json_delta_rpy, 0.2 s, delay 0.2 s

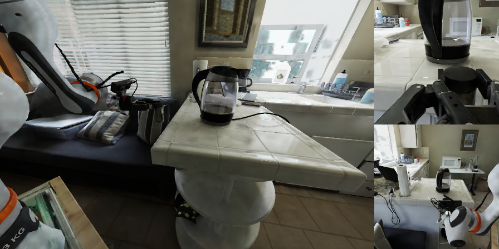R 496 118 65, 54 -84 -2, -84 -54 -2, 44. Camera 116 -319 228, 75 51 -43, 57 -82 3

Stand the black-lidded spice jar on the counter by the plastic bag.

{"arm": {"position": {"x": 27.3, "y": -5.7, "z": 10.5}, "rotation": {"roll": -0.1, "pitch": 0.0, "yaw": -0.1}, "grip": 0.04}}
